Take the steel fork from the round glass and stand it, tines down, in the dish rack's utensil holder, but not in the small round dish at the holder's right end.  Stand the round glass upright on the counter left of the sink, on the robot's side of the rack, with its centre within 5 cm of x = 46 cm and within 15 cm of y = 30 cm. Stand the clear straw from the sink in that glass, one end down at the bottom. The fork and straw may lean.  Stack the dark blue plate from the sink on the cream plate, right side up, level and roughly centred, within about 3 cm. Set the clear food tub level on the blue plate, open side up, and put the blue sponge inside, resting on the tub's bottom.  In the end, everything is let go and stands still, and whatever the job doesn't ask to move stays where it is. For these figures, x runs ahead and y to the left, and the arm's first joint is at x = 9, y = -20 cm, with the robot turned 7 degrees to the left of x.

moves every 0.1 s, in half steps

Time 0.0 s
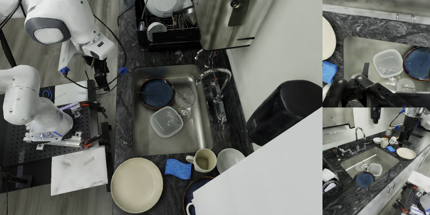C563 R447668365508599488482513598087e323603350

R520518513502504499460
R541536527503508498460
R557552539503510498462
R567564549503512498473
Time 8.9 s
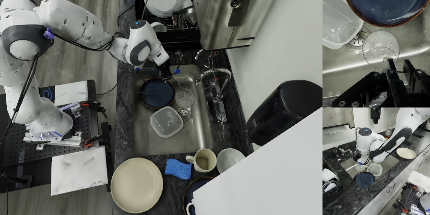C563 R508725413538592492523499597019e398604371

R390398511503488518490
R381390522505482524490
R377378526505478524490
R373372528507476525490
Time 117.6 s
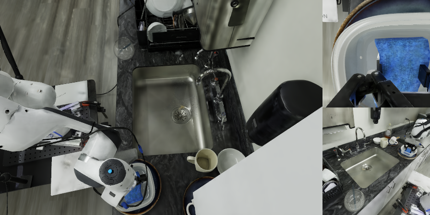C563 R468731278502600502597498523054e375604319

R511516504500498500526
R512514503498498501526
R512512503497498500526
R512512503499498498519
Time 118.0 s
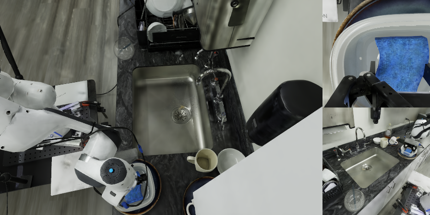C563 R468732279501600502597498523075e375604319

R512510503500498500509e496512478
R508508501
R506504498
R506498498
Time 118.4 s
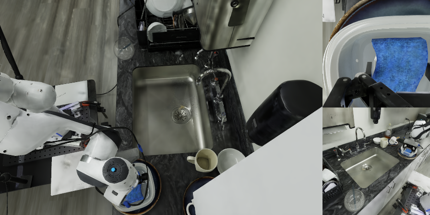C563 R469734279502600502597498524080e375606316

R503496498
R499494498
R496496501
R494496502
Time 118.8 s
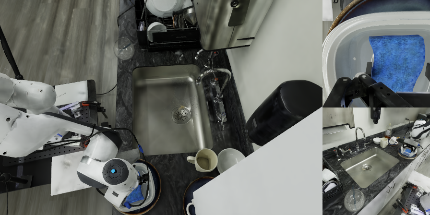C563 R470734279502600502597497524080e375606316

R494496502
R494496502
R496496501
R496498498
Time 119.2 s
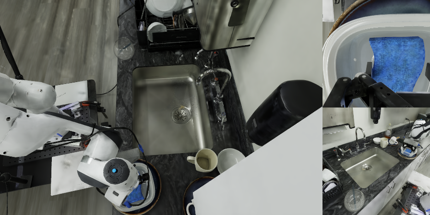C563 R470734279502600502597498524080e375606316

R496498498
R496498498
R496498498
R496498498
R496498498
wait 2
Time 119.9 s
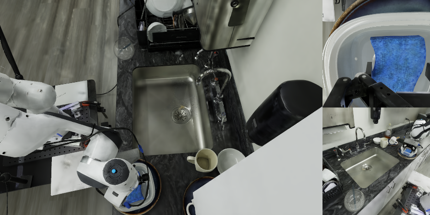C563 R470733279501600502597498524080e374606316

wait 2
R498468501
R498436501
R498406504
R497388502
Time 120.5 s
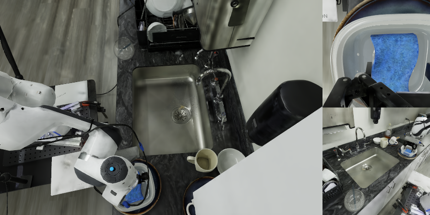C563 R470725279502600502597498523080e373603322

R491374512500498500507
R489388518500498500507
R484406515497498502505e475474569
R478404517492496503500e429492509
